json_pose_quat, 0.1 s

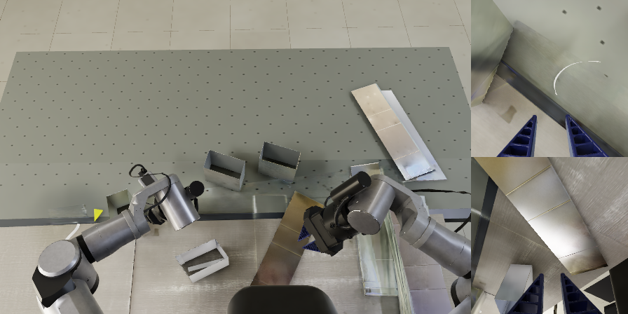R 330 -142 154, 0 33 -95, -85 -50 -17, 19. L 456 241 71, 30 26 -92, 65 -76 -1, 31. Camera 62 36 1174, 46 0 -89, -1 -100 0
{"right": {"position": [0.330, -0.142, 0.154], "rotation": [0.144, -0.861, 0.481, 0.081], "gripper": 0.019}, "left": {"position": [0.456, 0.241, 0.071], "rotation": [0.073, -0.919, -0.337, -0.189], "gripper": 0.031}}

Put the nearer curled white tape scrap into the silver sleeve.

{"right": {"gripper": 0.020}, "left": {"position": [0.461, 0.242, 0.059], "gripper": 0.024}}
